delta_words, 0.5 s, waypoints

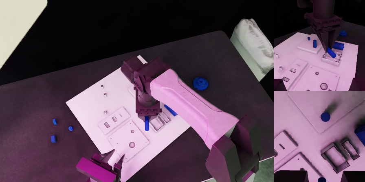R 34 665 242, 0 100 9, 100 0 1, 12. L -59 655 122, 43 24 87, 89 0 -45, 32. Camera 757, 0 88 47, 100 0 0

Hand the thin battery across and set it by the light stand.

R left 57 up 7 near 53 tipaway 1 cw 25 close 12 L right 0 close 1
